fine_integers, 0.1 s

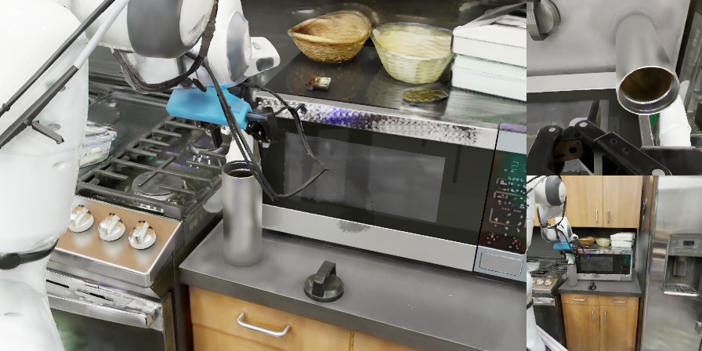R 546 361 244, 26 13 -96, -44 90 0, 89. Camera -93 -521 780, 54 69 -47, 79 -62 0
54556,36059,24438,-6481,27744,976,8890

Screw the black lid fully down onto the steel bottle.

56450,31844,25157,-6861,28165,790,8006
